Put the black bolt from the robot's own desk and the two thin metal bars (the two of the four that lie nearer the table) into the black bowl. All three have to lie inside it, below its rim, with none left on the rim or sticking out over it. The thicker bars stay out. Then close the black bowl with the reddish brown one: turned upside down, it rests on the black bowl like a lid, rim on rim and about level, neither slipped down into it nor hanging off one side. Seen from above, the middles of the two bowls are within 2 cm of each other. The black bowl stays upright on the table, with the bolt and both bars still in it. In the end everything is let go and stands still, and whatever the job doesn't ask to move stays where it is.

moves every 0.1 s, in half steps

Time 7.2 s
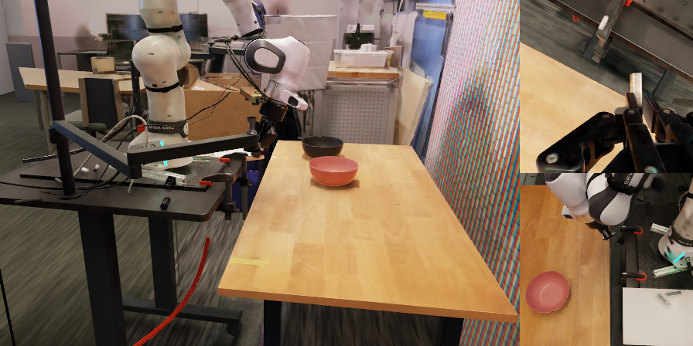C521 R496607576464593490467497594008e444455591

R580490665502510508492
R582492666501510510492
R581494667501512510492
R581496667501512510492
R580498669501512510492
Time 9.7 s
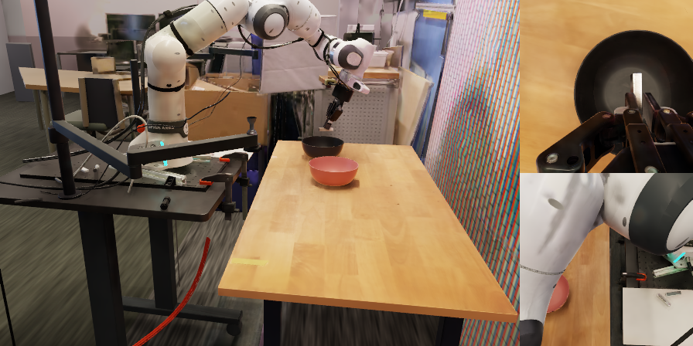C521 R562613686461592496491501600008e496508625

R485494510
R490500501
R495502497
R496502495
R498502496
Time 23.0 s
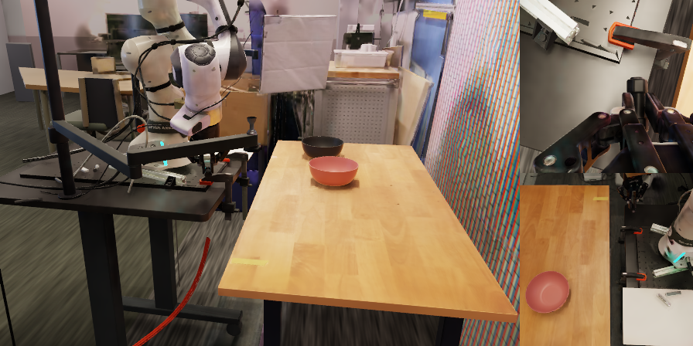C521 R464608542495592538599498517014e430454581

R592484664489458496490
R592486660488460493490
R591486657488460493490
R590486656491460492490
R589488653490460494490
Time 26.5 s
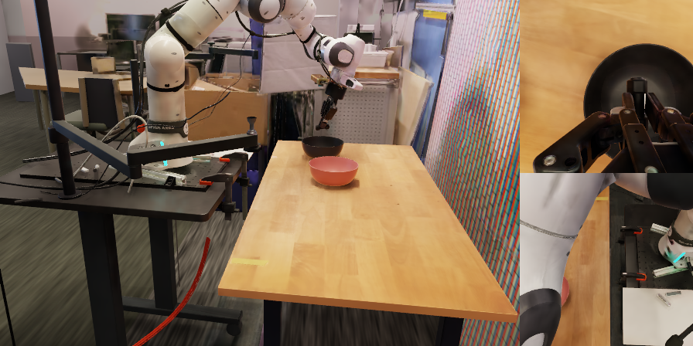C521 R557611682467594497490500599014e493496619

hold
hold
hold
hold
hold
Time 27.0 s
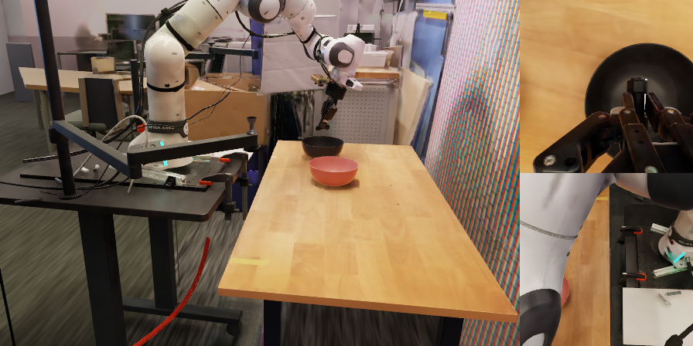C521 R557612681467594497491500600014e493496619

R498534499
R498570499
R500602500
R502622504
R507620508
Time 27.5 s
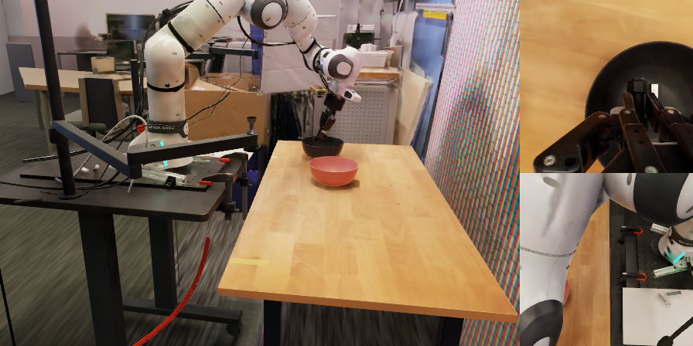C521 R556622680465594496491501600014e495500620

R510608510
R516582512503500495490
R520560514503500495490
R520534514503500495490
R520516514503500495490
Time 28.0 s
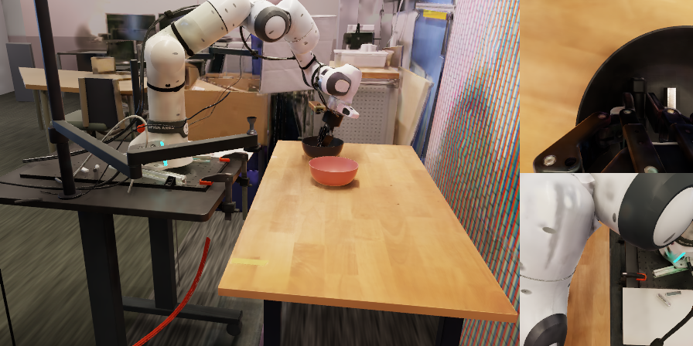C521 R555637680465593495491502600014e498510622

R519508511504498493514
R517504510503498495513
R516504509503500495513
R514504508503500495505
R512506507
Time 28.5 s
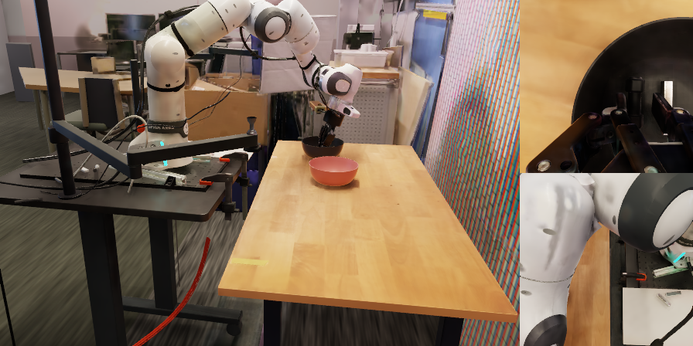C521 R556637681466594496491501600027e498510622

R507508504
R503506502
R502504501
hold
hold
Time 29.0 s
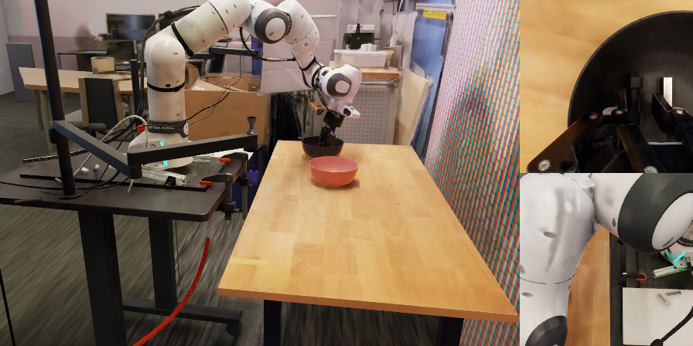C521 R557638681467594497491500600026e498510623

hold
R500458500
R498416499
R482388494500492500500
R460368489499486502500
R407382474499464502509
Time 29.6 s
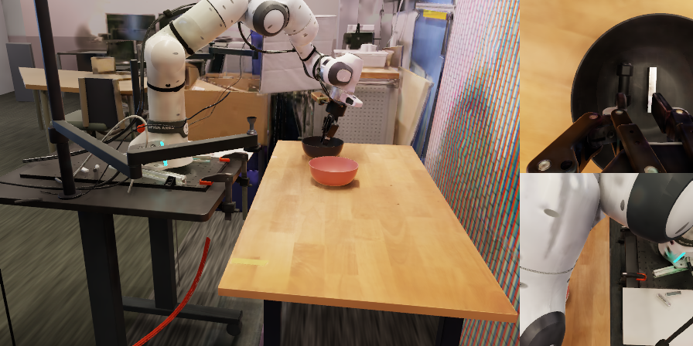C521 R559627683471596497487499599027e495503622

R361406456497444501509
R326430441495428497513
R311444432497422494506
R307448427498420492512
R308448421499418490507
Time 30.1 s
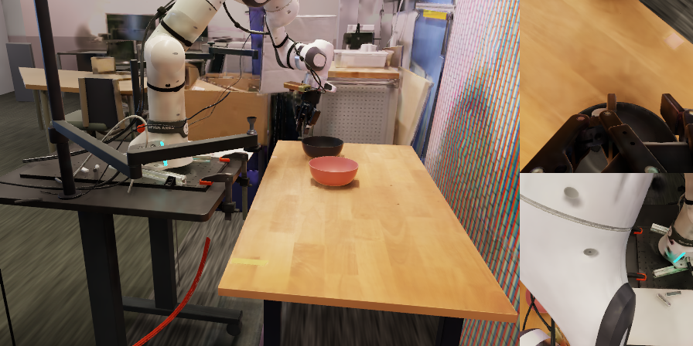C521 R538617681477596485450501587043e485485620

R313448417497418489512
R316448414498418487506
R319452413497420489510
R324454414494420490500
R329458412488420493505
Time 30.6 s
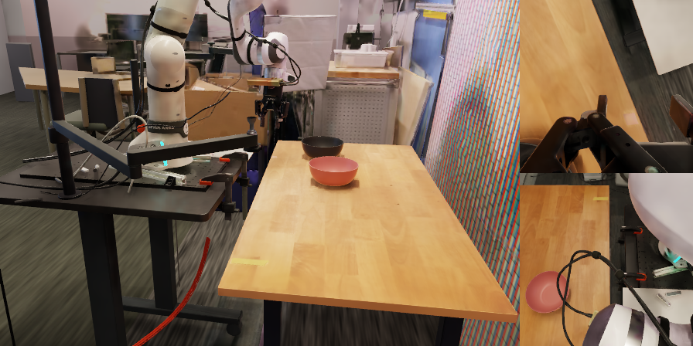C521 R503611673492597476411505546059e462465616

R335462413482420494500
R339466418479420497500
R345470421479420497500
R349474421476420498500
R353474419476422498500
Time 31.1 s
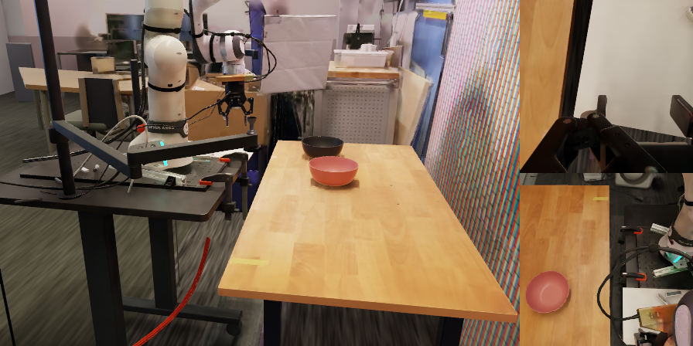C521 R475608666505594466400506500060e443457614

R354474420473422498500
R358474418474424497500
R386486418475432495500
R412500416478440494500
R466534415482460494500
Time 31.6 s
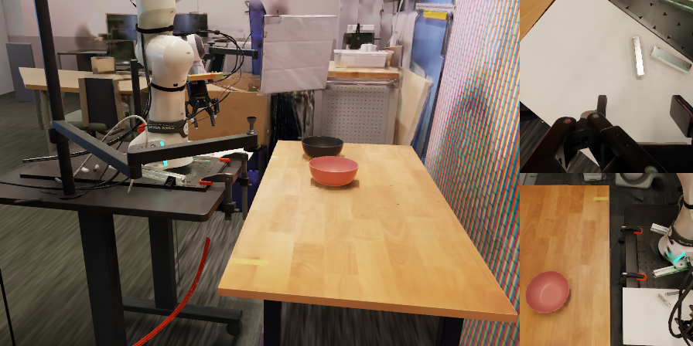C521 R446607658522589461412501452060e422455609

R504564414489480496500
R519558435494494499500
R509546452495504504500
R498528471497506505500
R498514483
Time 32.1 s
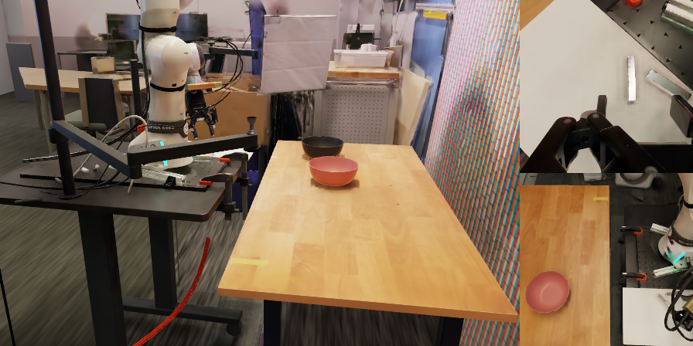C521 R446614648527587459417499444060e428456613

R502506489
R503502490
R503502490
R502502492
R501502491
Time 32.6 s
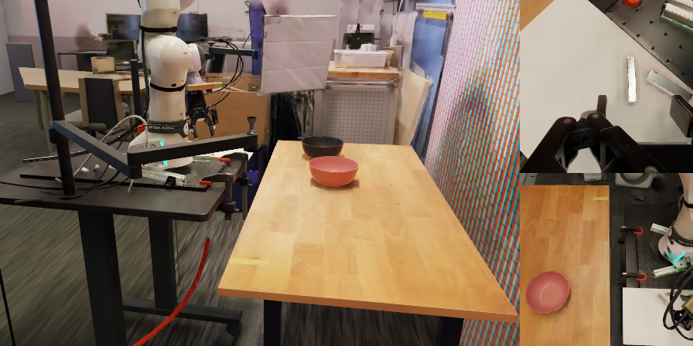C521 R447614648527587459417500445060e429456614

R500502493
R499502495
hold
hold
hold
hold
